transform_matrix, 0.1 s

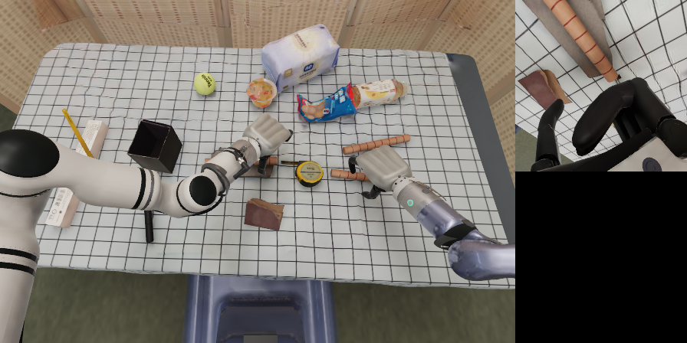R 370 -244 87, -9 25 -96, 94 34 0, 52, tips -9 84 128, -20 129 146, -22 77 84, -37 81 73, -51 82 59. L 433 -28 104, -13 -22 -97, 84 -55 1, 101, tips 0 63 144, 11 156 147, 16 79 82, 31 83 70, 47 86 60. Camera 142 7 739, 36 1 -93, 1 -100 -1
right matrix: -0.329 0.940 -0.087 0.370 0.905 0.340 0.254 -0.244 0.269 0.005 -0.963 0.087; gripper: 0.052; thumb: -0.009 0.084 0.128; index: -0.020 0.129 0.146; middle: -0.022 0.077 0.084; ring: -0.037 0.081 0.073; little: -0.051 0.082 0.059
left matrix: 0.531 0.836 -0.135 0.433 0.806 -0.548 -0.224 -0.028 -0.261 0.011 -0.965 0.104; gripper: 0.101; thumb: 0.000 0.063 0.144; index: 0.011 0.156 0.147; middle: 0.016 0.079 0.082; ring: 0.031 0.083 0.070; little: 0.047 0.086 0.060

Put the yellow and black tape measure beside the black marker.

right matrix: -0.346 0.934 -0.091 0.369 0.899 0.357 0.252 -0.252 0.268 0.005 -0.963 0.087; gripper: 0.050
left matrix: 0.535 0.832 -0.145 0.435 0.804 -0.554 -0.216 -0.035 -0.260 -0.001 -0.966 0.103
